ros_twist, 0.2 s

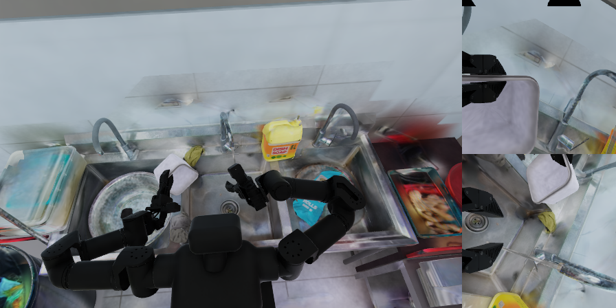R 382 -86 236, 61 29 -74, 51 -86 9, 49. L 461 226 212, 99 -14 6, -1 -45 -89, 10. Camera -118 -50 1254, 53 -3 -84, -8 -100 -2

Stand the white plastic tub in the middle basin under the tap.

right_twist: {linear: {x: 0.000, y: 0.000, z: 0.000}, angular: {x: 0.00, y: 0.00, z: 0.00}}
right_gripper: {position: 0.049}
left_twist: {linear: {x: 0.044, y: -0.250, z: -0.075}, angular: {x: -0.70, y: 0.63, z: -0.22}}
left_gripper: {position: 0.000}
